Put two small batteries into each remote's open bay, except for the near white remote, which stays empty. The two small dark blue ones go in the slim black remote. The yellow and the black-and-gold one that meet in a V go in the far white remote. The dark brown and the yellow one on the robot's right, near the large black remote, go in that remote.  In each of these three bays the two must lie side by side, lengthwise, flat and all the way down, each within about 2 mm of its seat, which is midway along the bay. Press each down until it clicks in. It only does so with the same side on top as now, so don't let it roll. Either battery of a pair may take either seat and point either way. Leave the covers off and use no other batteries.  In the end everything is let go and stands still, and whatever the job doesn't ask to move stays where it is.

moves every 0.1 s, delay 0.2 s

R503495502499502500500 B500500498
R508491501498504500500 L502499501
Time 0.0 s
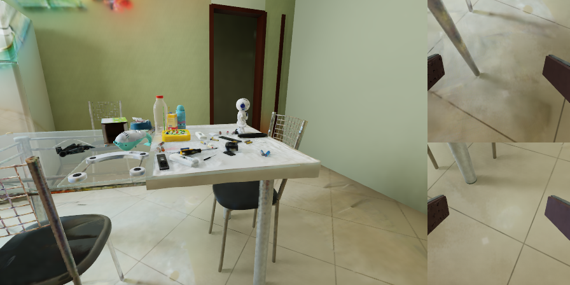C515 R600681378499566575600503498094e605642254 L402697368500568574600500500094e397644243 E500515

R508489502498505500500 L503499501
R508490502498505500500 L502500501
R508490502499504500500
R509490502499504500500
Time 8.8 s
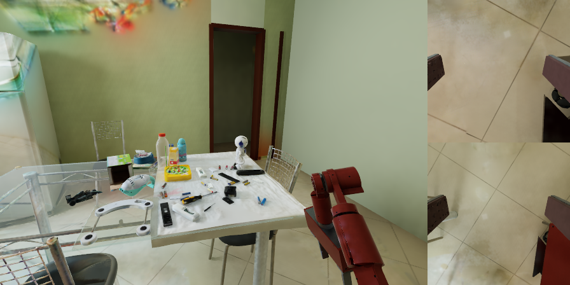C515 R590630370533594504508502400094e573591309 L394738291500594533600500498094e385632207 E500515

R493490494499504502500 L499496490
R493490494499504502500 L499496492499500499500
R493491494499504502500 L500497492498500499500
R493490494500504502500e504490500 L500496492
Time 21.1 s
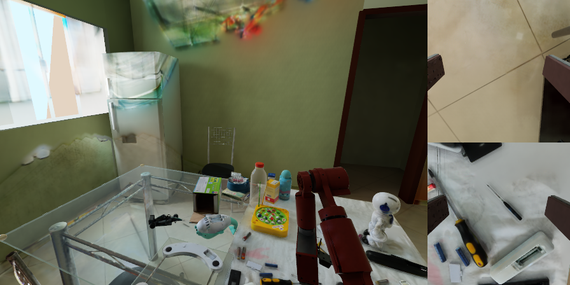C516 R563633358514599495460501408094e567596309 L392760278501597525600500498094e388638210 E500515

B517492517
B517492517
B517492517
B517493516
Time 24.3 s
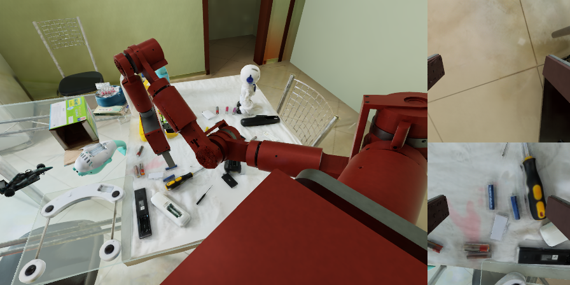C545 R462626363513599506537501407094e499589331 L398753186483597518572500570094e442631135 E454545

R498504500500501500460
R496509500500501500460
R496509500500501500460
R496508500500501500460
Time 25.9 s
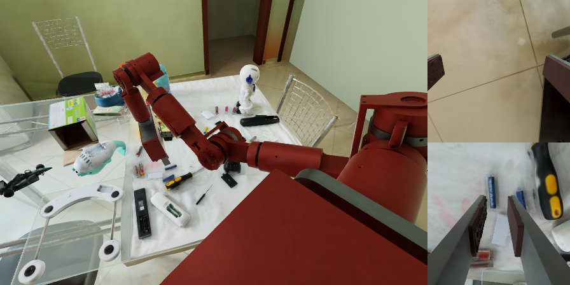C545 R458635363514599505535500406019e500591332 L398753186483597518572500570094e442631135 E454545

R500503500
R500504500
R500504500
R500504500
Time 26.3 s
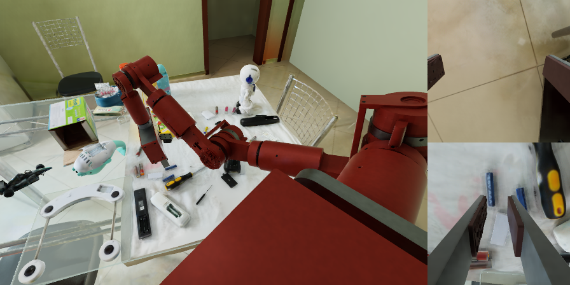C545 R458637363514599505535500407019e500592333 L398753186483597518572500570094e442631135 E454545

R500503500
hold
hold
hold
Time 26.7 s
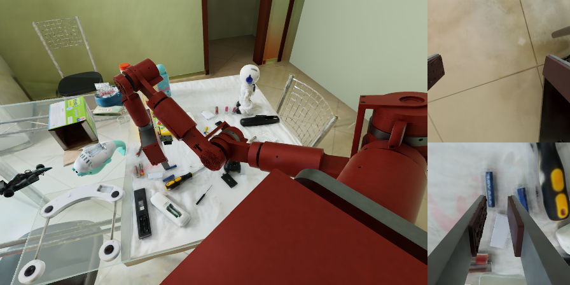C545 R458638363514599505536500407019e501593333 L398753186483597518572500570094e442631135 E454545

hold
R499503501500499500500
R498505501500498500500
R498505501500498500500
R498505502500498500500
R499505502500498500500
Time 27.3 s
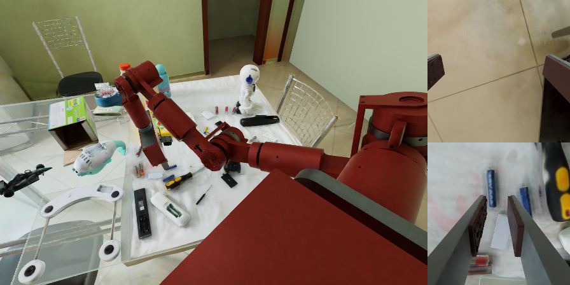C545 R457640363514599505537500407019e501593333 L398753186483597518572500570094e442631135 E454545

R499504501500498500500
R499504501
R499504501500498500500
R498503501
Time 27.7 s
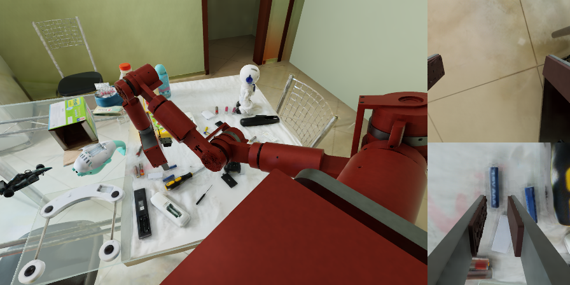C545 R456642364513599505539500408019e501594333 L398753186483597518572500570094e442631135 E454545

R498503501500498500500
R499503501e503502505
R500504500e504503505
R501504500
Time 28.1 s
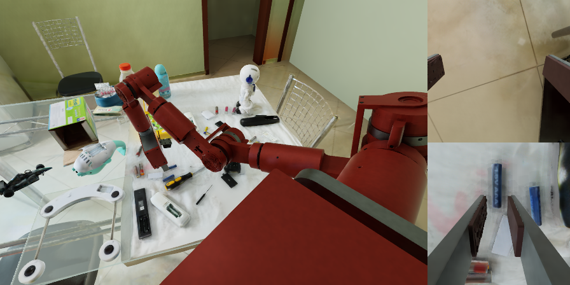C545 R456644364513599506542500409019e501594333 L398753186483597518572500570094e442631135 E454545

R501504500
R500504500
R500503500
hold
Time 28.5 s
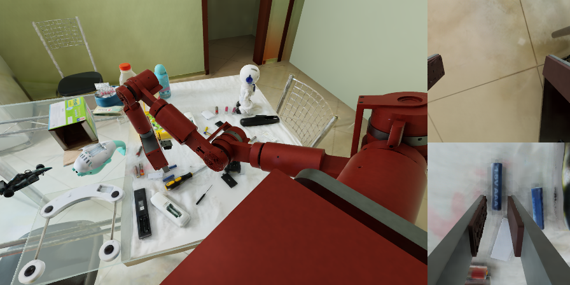C545 R456646364513599506542500409019e502595334 L398753186483597518572500570094e442631135 E454545

hold
hold
hold
R500499500500500500481
R500499500500500500481
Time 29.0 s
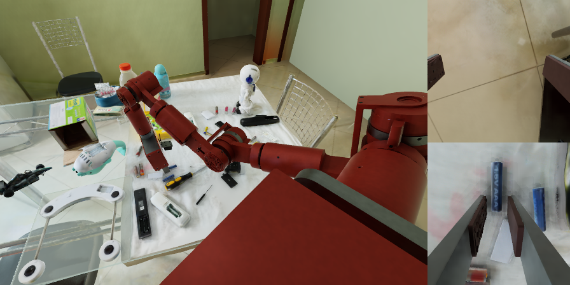C545 R456646364513599506542500409019e503596334 L398753186483597518572500570094e442631135 E454545

R500500500500500500493
R500500500500500500493
R499499500500500500493
R499493500499500503493
R500488500498500505493
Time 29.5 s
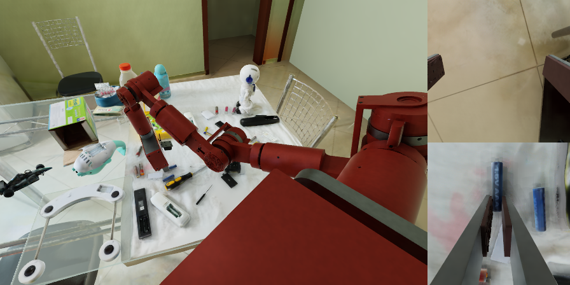C545 R456646364513599506542500409008e503596334 L398753186483597518572500570094e442631135 E454545

R501493500498500503493
R500492500498500503493
R499487499498500505493
R499486500498500505493
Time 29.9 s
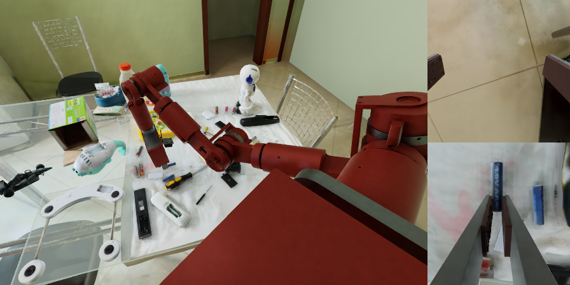C545 R455643365508600504542501409008e504597335 L398753186483597518572500570094e442631135 E454545

R500486500497500505493
R500491500498500504493
R500497500
hold
